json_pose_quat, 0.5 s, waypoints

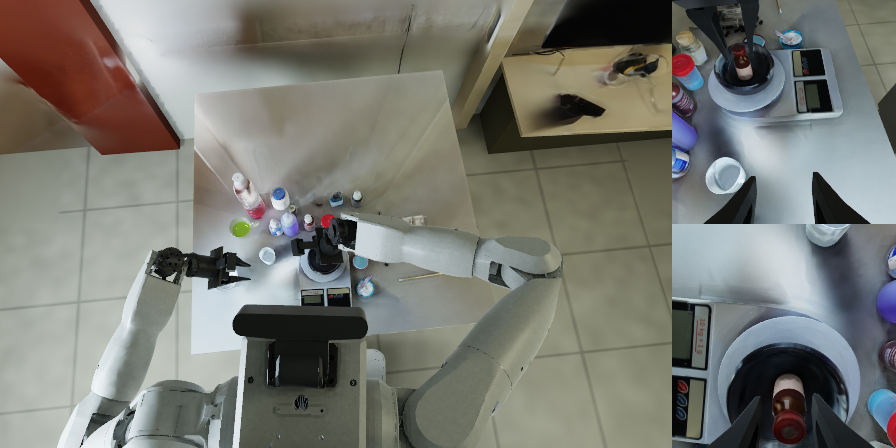R 410 1 112, -6 33 -94, 98 17 -1, 31. L 339 192 188, 2 -79 -62, -100 -2 -1, 34. Camera 80 -46 1426, 31 0 -95, 2 -100 0
{"right": {"position": [0.410, 0.001, 0.112], "rotation": [0.134, -0.634, -0.754, -0.109], "gripper": 0.031}, "left": {"position": [0.339, 0.192, 0.188], "rotation": [0.303, 0.640, -0.632, 0.315], "gripper": 0.034}}

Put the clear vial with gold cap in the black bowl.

{"right": {"position": [0.472, 0.004, 0.141], "rotation": [0.179, -0.585, -0.779, -0.137], "gripper": 0.033}, "left": {"position": [0.338, 0.190, 0.187], "gripper": 0.033}}
